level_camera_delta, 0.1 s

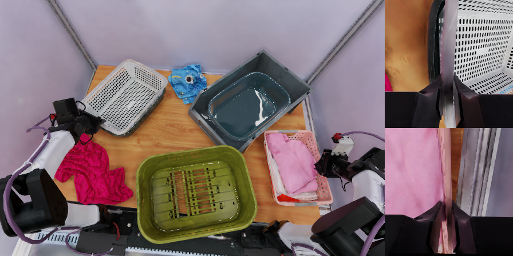R 513 765 195, -3 81 58, 100 4 -1, 12. L -382 746 377, -12 77 63, 46 -52 72, 13. Camera 831, 1 91 42, 100 -1 0

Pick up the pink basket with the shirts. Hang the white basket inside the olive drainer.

R493429478504506499488 L505399484506505496487
